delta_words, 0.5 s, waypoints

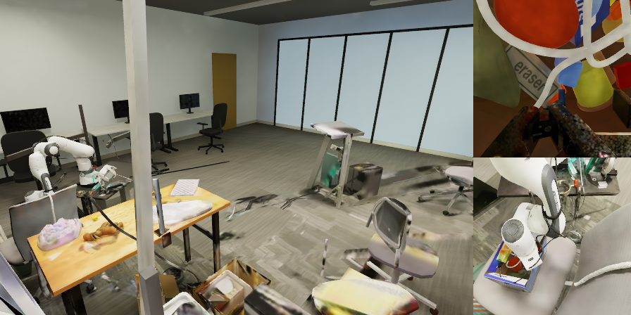R -1639 1313 1869, 7 100 7, 45 -10 89, 54. Camera 1003, 0 34 94, 100 0 0

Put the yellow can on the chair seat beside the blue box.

R right 4 down 14 away 8 tipnear 2 tipleft 1 open 1
